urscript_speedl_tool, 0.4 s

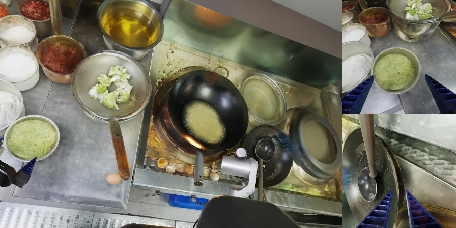R 704 923 185, 65 75 12, -74 66 -14, 29. L -182 775 152, 37 57 73, 89 1 -46, 103. Camera 963, 32 87 37, 94 -35 0

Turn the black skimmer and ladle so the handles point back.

speedl(in_tool([0.001, 0.001, -0.001, 0.00, 0.00, -0.01]), a=5) # right
rq_move(255) # right
speedl(in_tool([0.000, 0.000, 0.000, 0.00, 0.00, 0.00]), a=5) # left
rq_move(0) # left
